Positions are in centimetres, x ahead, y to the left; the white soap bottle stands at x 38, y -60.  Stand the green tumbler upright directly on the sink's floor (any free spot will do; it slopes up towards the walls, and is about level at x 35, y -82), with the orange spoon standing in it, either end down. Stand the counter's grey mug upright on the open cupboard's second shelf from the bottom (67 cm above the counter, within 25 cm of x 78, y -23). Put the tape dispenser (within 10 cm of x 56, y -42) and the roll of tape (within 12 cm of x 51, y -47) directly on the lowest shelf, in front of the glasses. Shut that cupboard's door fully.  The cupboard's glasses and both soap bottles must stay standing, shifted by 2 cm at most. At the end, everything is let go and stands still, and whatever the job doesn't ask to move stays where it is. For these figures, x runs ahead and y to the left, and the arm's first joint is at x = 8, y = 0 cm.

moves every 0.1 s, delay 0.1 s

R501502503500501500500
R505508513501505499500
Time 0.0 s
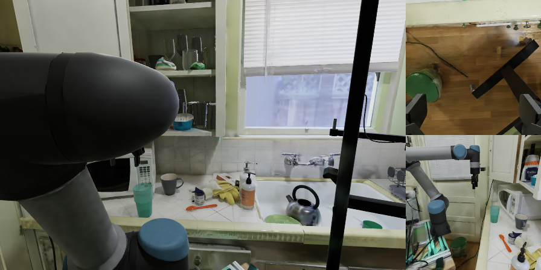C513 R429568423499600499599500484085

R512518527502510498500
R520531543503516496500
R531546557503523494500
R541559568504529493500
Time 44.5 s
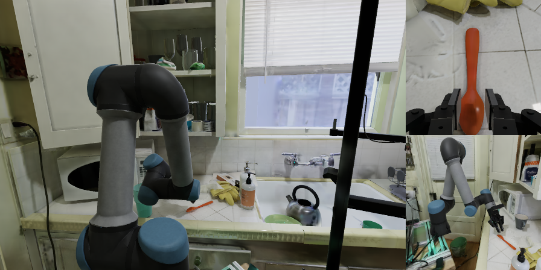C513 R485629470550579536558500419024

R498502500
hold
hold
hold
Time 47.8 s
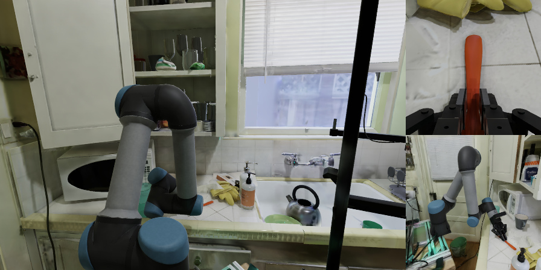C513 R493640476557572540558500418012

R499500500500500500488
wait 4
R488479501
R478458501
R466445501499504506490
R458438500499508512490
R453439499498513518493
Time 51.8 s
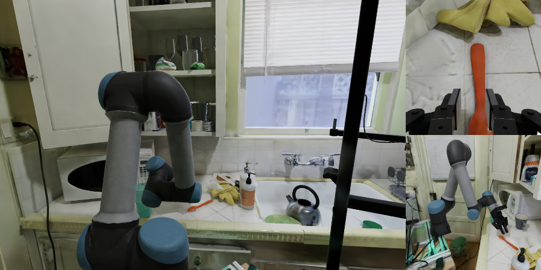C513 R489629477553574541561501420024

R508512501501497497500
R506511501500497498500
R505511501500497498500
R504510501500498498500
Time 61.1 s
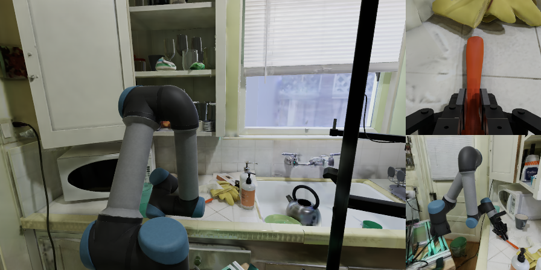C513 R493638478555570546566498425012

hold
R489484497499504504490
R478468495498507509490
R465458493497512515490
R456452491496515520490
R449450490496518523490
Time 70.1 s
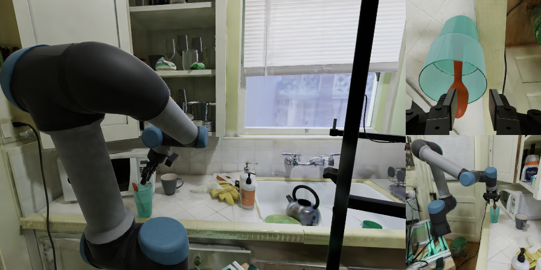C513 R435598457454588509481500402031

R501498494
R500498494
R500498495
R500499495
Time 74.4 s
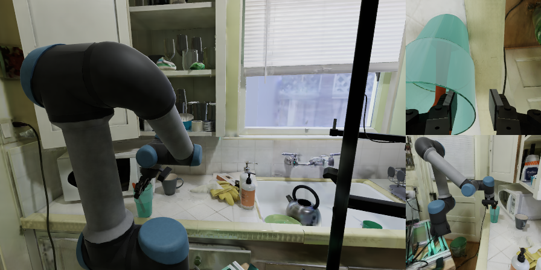C513 R427613455454589509481500402031

R498501500
R499501500500500500479
R499501500500500500493
R500501500500500500493
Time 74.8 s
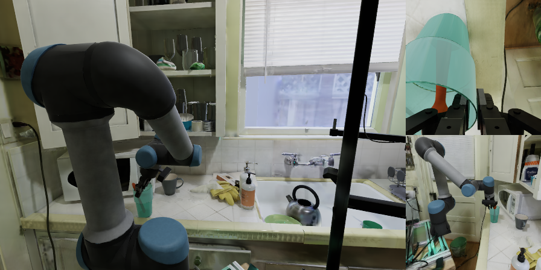C513 R427613455454589509481500402007

R500501500500500500493
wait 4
R500478499
R500456499
R516440500
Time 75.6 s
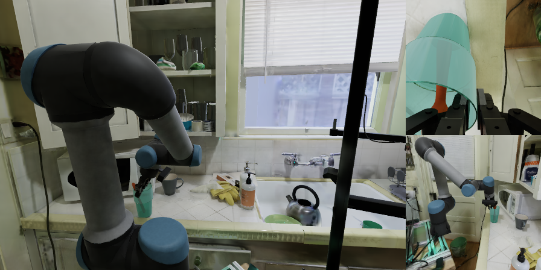C513 R427611455454589509481500402007

R532430502
R549430504
R562431505
R552448504
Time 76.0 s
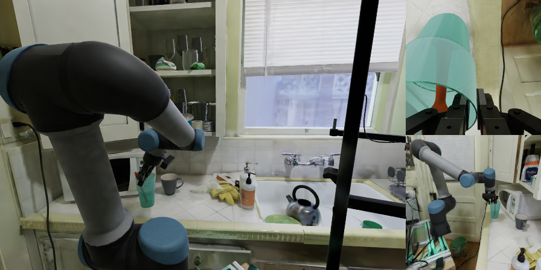C513 R434596456454589508481500402007

R556450504
R560450505
R567447506
R573444506
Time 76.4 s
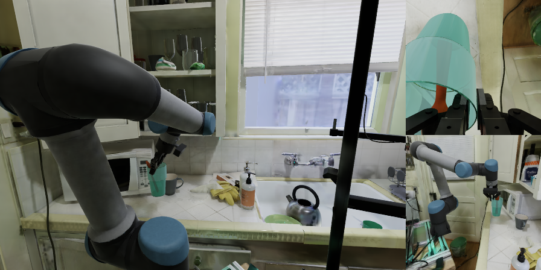C513 R446586457454588508481500402007

R558455504
R560455504
R563454504
R569450505
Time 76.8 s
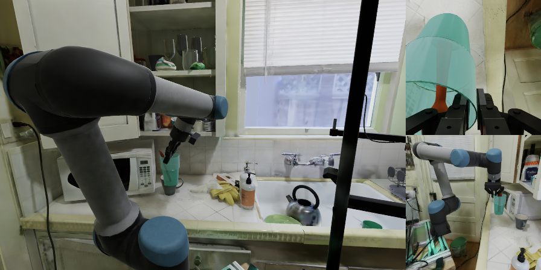C513 R461574459454588509481500402007

R575447506
R559458504
R561457504
R563455504
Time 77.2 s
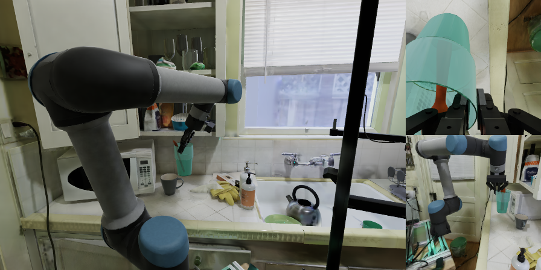C513 R477564461454588509481500402007

R570451504
R576448505
R560458503
R561458503
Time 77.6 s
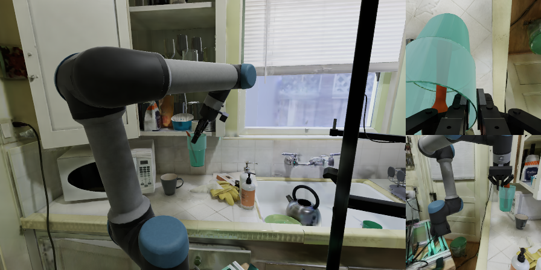C513 R492553463454588509481500402007

R563456504
R570452504
R576448505
R560459503
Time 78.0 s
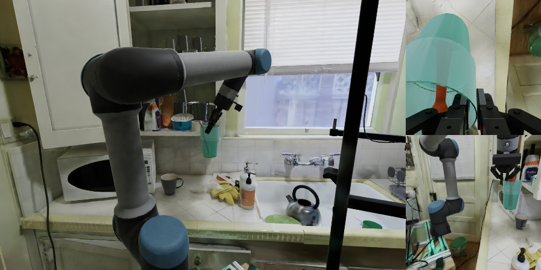C513 R509541465454588509481500402007

R561458503
R563457503
R570453503
R576450504
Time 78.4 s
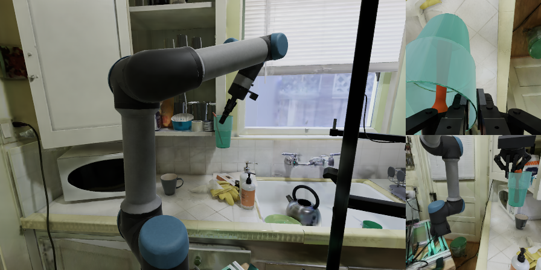C513 R522533467454588509481500402007

R560460502
R542472501
R524484499
R512491499
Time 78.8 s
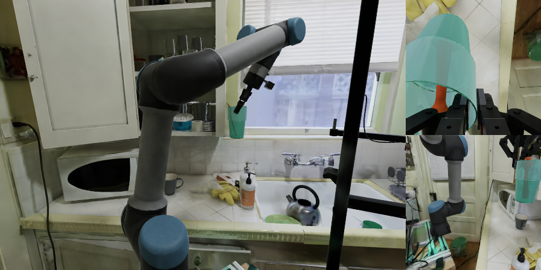C513 R537523468454588509481500402007

R506495499
R503497499
R501498499
hold
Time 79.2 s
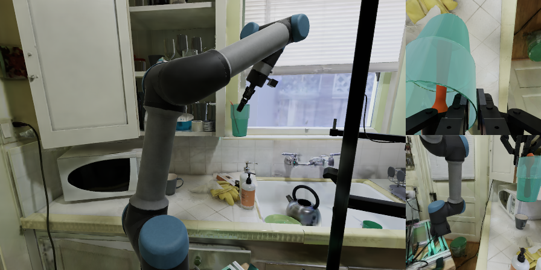C513 R539522468454588509481500402007

hold
R498501500
R498501500
R498501500
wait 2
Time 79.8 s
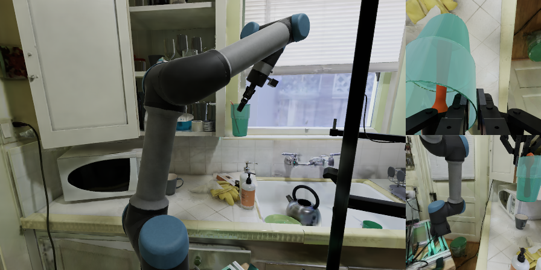C513 R539522468454588509481500402007

hold
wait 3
R503502502
R511509508500503500493
R523520518499507499493
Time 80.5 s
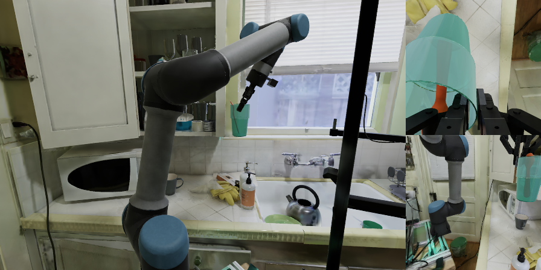C513 R539522468454589509481500402007

R539535530499511498493
R554551541498515498493
R567567552498519497493
R576582560498523497493
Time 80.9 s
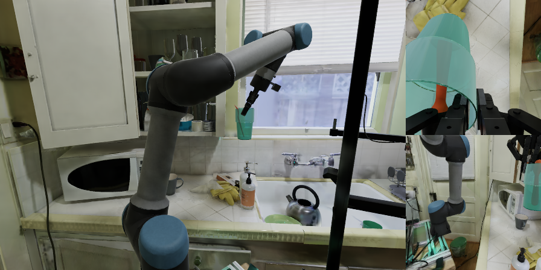C513 R547528474457589512473500404007

R561568548498519498493
R565578552499521498493
R568588556499524498493
R554573545499519499493
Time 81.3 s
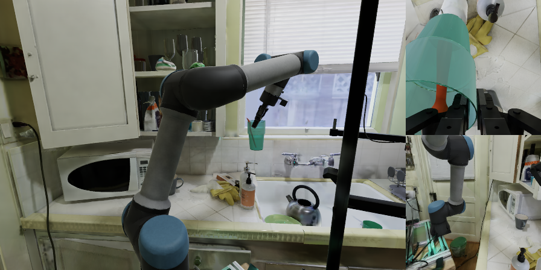C513 R562546488462591518457500410007

R559586550499522499493
R561597553500525500493
R548580542500520500493
R551591546501523500493
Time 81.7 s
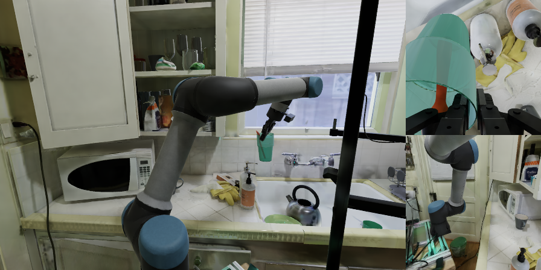C513 R576565500467591524441500419007

R550600546501525501493
R550611549502527501493
R538591538502522501493
R535593536502522502493
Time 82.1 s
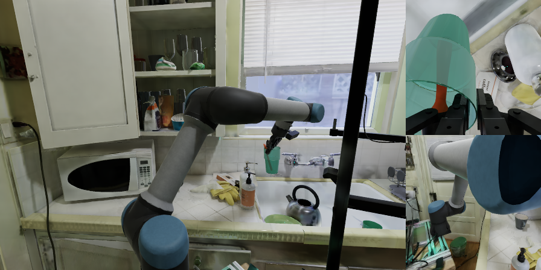C513 R588587512473591531426501433007

R530593533503522502493
R528595531503522503493
R524593529503521503493
R519584524503519503493
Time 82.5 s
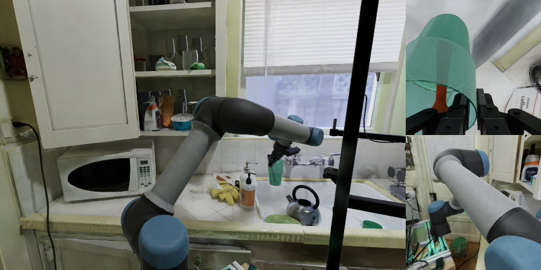C513 R596609521478590538415502448007

R513571519503516503493
R508553513502512503493
R504536508501508502493
R502523504500504502493
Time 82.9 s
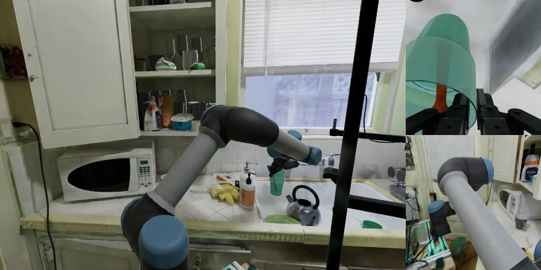C513 R600625526482589543408501460007

R501514502
R500509501
R500507500
R500505500
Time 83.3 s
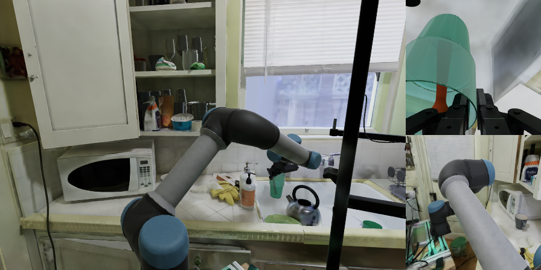C513 R600629527482588543407500463007

R501503500
R501502500
hold
hold
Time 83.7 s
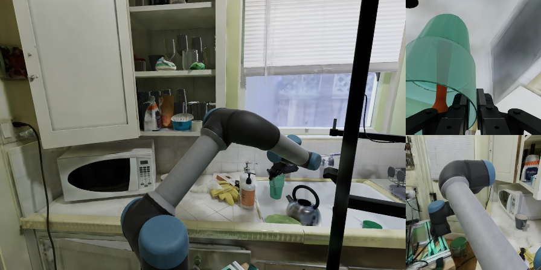C513 R600630527482588543407499463007

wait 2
R500505500
R500511500
R500517500
R500521500
R500524499
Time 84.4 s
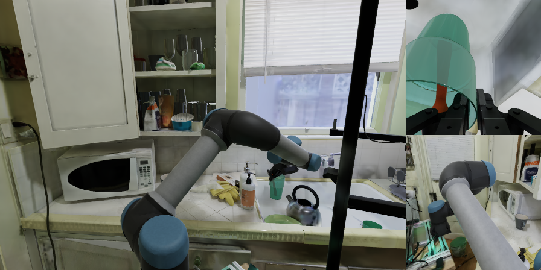C513 R600632527482588543407499463007

R499526499
R499527499
R499527499
R499522499
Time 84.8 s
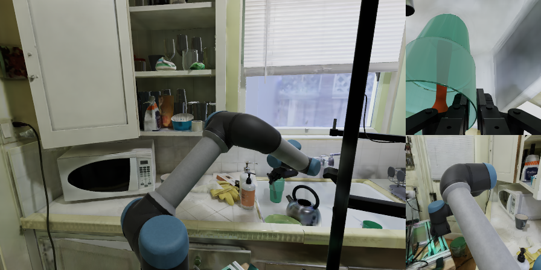C513 R600638527482588543407500463007

R499522499
R499522499
R498524499
R498526499
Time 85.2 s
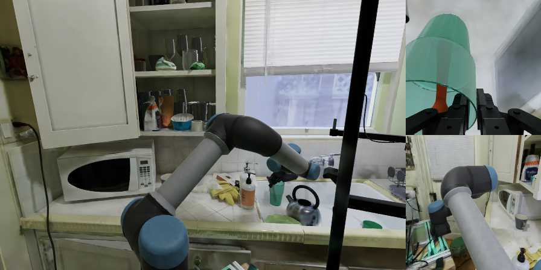C513 R600642527482588543407500463007

R498527498
R498527498
R498527498
R499527499
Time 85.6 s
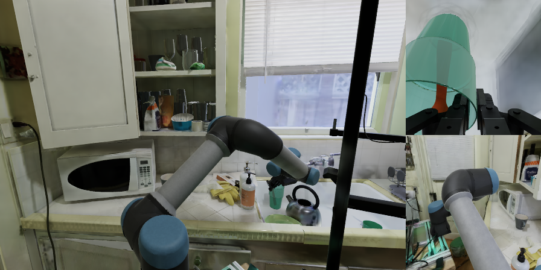C513 R600649527482588543407500463007

R499521499
R499520499
R499518499
R499515499
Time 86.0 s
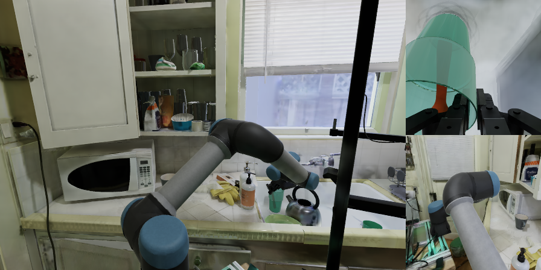C513 R600653527482588543407499463007

R499513499
R499511499
R499509499
R499507499500500500520
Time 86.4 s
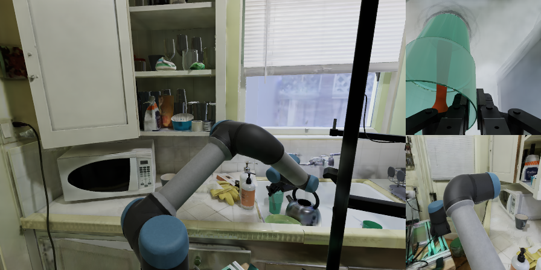C513 R600656527482588543407499463007

R499505499500500500520
R499503499500500500520
R499502499500500500520
R500478497500500500514
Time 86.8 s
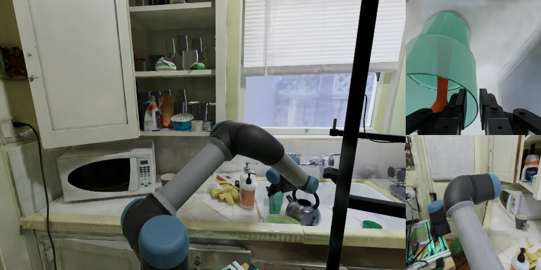C513 R600657527482588543407500463020

R500454495
R500447492503493497500
R500445491506486493500
R499452487508479490508
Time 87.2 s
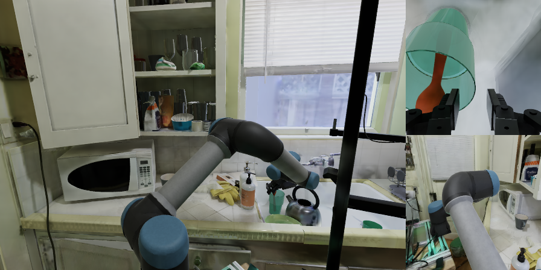C513 R600648526482588544408501460027

R497459484510475488508
R496464480510472488508
R495468478511471487508
R496476482508478490500
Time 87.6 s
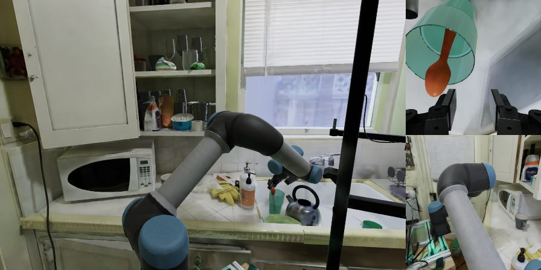C513 R599640522480586547420513442035

R497483487506485493500
R498488492503492496500
R499492495502496498500
R500494497
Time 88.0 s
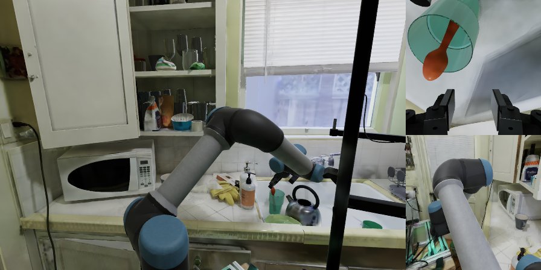C513 R599637519479585549428520433035

R500495498
R501496499
R501497499
R500498500
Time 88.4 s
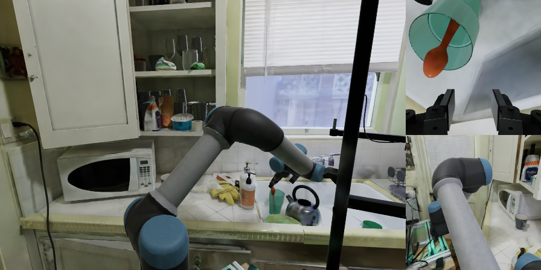C513 R599635519479585549429521433035

hold
hold
R499498496
R498491485500499500500
R494481468500497499500
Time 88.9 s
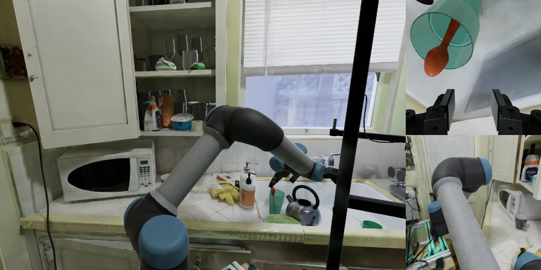C513 R599635519479585549429521433035

R489469447500495498500
R480458425501494497500
R469450406502492496500
R455447391502491496500
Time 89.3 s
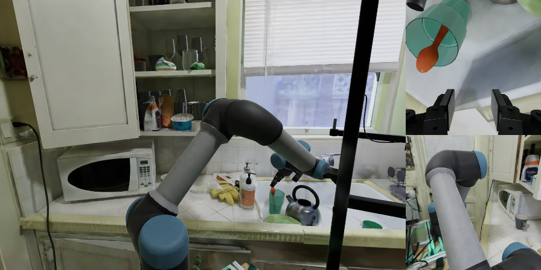C513 R597628507478585549431522431035

R461459412502492496500
R448461406502491496500
R434465402503491496500
R416469394504490496500
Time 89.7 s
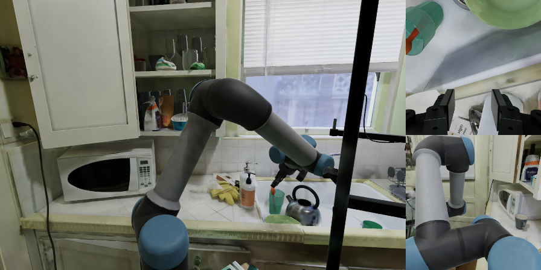C513 R588616483478585548437526427035

R429478416503492497500
R417485417504491496500
R409493422504491496500
R398501423505490496500
